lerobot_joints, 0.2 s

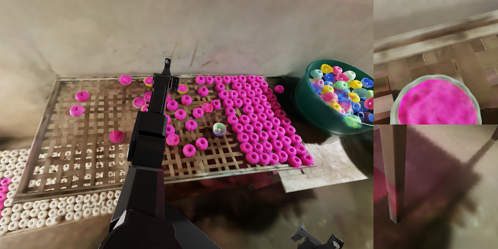R joints 9 11 -2 -103 0 -2 35, 515 -286 -17, 85 -12 -51, -4 -98 18, 99. L joints 41 -30 18 41 9 -3 -44, 691 612 43, 62 36 -70, 51 -86 0, 80. Torso joints 107. Base. Camera 196 217 681, 48 22 -85, 59 -79 13
{"right_j1.pos": 9.4, "right_j2.pos": 10.6, "right_j3.pos": -1.9, "right_j4.pos": -103.0, "right_j5.pos": -0.4, "right_j6.pos": -2.0, "right_j7.pos": 35.5, "right_grip.pos": 99, "left_j1.pos": 41.1, "left_j2.pos": -29.7, "left_j3.pos": 18.0, "left_j4.pos": 41.3, "left_j5.pos": 8.9, "left_j6.pos": -2.9, "left_j7.pos": -43.9, "left_grip.pos": 80, "t1.pos": 106.7, "forward.pos": 0.0, "left.pos": 0.0, "turn_left.pos": 0.0}

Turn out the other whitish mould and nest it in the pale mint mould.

{"right_j1.pos": 9.4, "right_j2.pos": 10.6, "right_j3.pos": -1.9, "right_j4.pos": -103.0, "right_j5.pos": -0.4, "right_j6.pos": -2.0, "right_j7.pos": 35.5, "right_grip.pos": 99, "left_j1.pos": 43.3, "left_j2.pos": -30.2, "left_j3.pos": 17.2, "left_j4.pos": 36.2, "left_j5.pos": 8.3, "left_j6.pos": -3.4, "left_j7.pos": -41.0, "left_grip.pos": 80, "t1.pos": 106.7, "forward.pos": 0.0, "left.pos": 0.0, "turn_left.pos": 0.0}
